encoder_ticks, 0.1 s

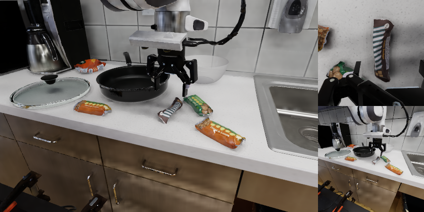R joints -11 10 -11 -128 2 137 -13, 502 -196 66, -2 0 -100, 21 98 0, 87. Camera 9 -336 293, 83 30 -47, 33 -94 -2
1925,2158,1928,592,2076,3605,1897,87

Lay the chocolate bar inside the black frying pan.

1921,2180,1929,606,2081,3620,1868,87
